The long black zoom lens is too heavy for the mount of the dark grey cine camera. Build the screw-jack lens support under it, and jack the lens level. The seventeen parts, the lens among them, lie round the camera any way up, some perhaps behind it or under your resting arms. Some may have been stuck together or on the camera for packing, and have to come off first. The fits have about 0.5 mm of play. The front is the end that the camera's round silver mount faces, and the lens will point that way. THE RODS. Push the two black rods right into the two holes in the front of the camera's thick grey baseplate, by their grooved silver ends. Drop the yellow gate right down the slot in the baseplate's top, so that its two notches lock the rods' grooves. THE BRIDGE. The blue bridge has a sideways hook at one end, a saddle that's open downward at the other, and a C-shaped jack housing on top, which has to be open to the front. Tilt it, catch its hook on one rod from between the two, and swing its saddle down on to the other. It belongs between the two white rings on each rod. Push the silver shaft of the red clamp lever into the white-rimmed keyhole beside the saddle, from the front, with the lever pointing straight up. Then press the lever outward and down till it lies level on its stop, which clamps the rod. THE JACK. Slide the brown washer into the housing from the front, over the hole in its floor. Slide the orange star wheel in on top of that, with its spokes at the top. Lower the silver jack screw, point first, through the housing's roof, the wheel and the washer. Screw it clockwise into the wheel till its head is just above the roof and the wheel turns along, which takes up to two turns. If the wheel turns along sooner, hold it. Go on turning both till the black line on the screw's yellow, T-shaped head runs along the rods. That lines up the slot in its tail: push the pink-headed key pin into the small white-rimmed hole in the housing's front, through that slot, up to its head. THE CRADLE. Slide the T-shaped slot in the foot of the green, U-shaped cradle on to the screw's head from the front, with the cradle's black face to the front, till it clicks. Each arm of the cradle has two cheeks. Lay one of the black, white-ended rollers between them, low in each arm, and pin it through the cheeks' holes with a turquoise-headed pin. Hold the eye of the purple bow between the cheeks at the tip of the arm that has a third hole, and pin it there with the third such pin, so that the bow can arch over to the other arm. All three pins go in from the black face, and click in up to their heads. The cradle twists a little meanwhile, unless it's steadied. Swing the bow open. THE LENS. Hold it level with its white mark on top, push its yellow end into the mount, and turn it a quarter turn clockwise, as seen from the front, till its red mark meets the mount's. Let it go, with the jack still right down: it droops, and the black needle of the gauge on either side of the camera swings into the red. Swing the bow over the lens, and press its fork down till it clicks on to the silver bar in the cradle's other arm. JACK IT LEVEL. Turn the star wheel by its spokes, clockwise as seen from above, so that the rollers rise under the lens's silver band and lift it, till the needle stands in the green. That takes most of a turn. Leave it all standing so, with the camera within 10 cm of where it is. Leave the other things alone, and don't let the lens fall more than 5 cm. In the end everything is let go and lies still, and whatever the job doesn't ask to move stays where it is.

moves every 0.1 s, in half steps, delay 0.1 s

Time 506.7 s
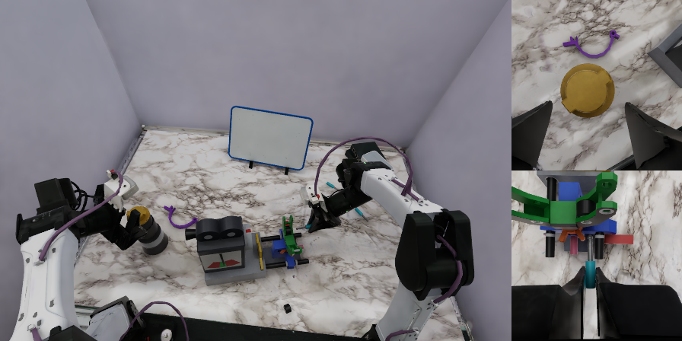C551 R543678339426565484481503598010 L425661337546563563581500441086

R487486494506508502490
R491486495506506502490
R493490496504504501490
R493490496
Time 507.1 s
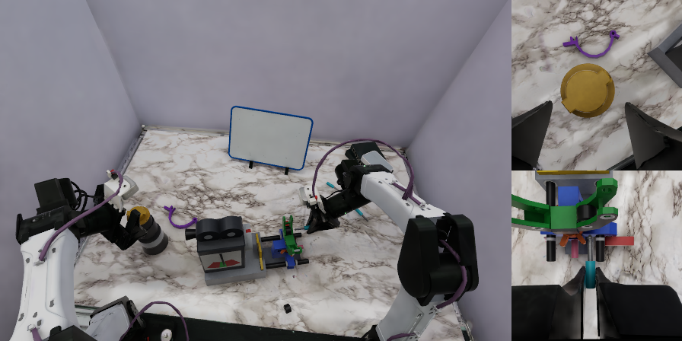C551 R542678339426566487484502599010 L425661337546563563581500441086

R494490494
R494490494
R497492497
R498496499
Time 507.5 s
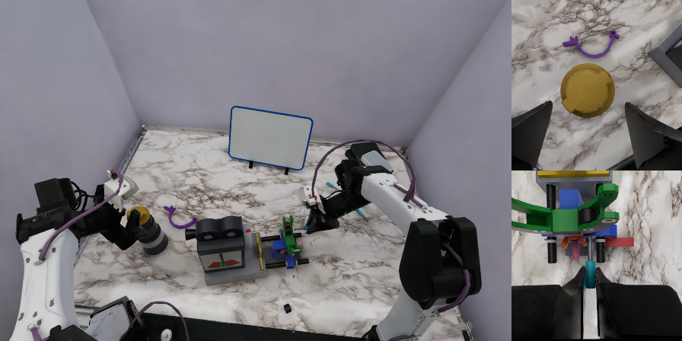C551 R542676338425566488485501599010 L425661337546563563581500441086

hold
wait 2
R499502497
hold
R497502497
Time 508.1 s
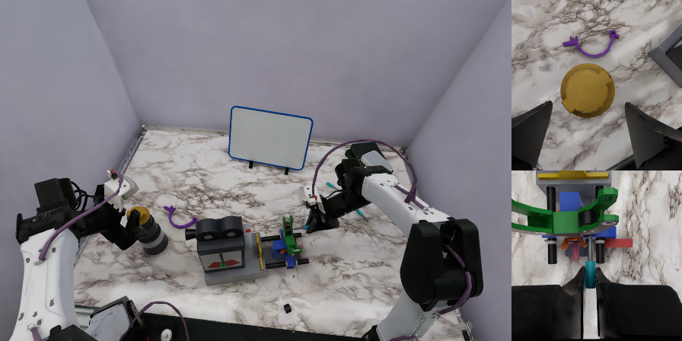C551 R542676338425565488485500599010 L425661337546563563581500441086

R497502497
R490500497
R486500498500498500490
R483498501502494501490
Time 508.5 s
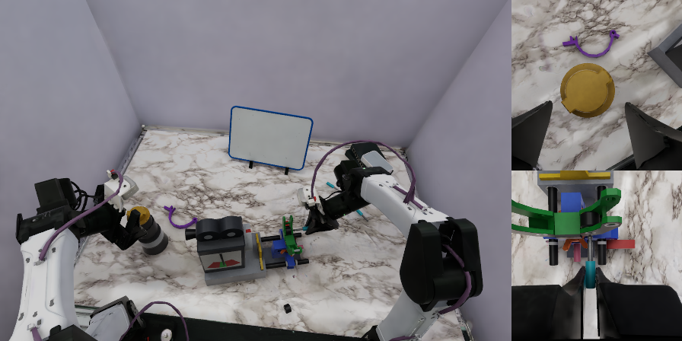C551 R541677337425565487485501599010 L425661337546563563581500441086

R480496502502492501490
R480496502500492500490
R477496501500490500490
R472496502500490500490
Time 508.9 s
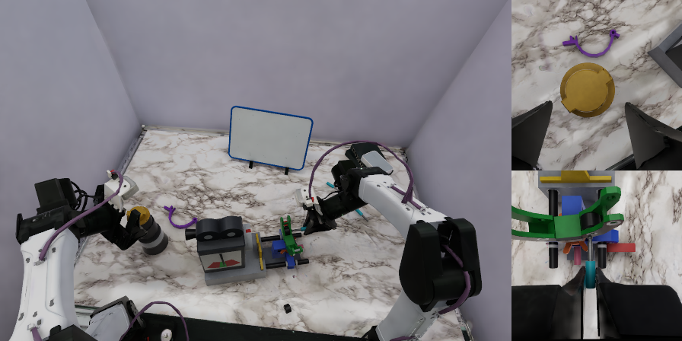C551 R540677337426566487483500599010 L425661337546563563581500441086

R467496498499490502490
R500500500500500500490
hold
hold
